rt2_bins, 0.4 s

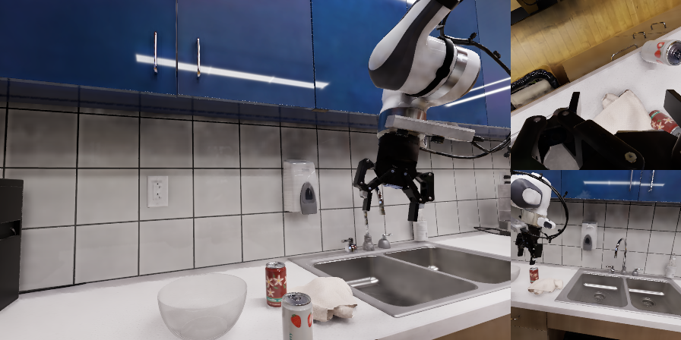R 415 19 249, 0 27 -96, 40 88 25, 87. Camera 46 446 310, 93 -36 8, -36 -93 -3

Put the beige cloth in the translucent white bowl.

0 159 120 108 125 122 102 2
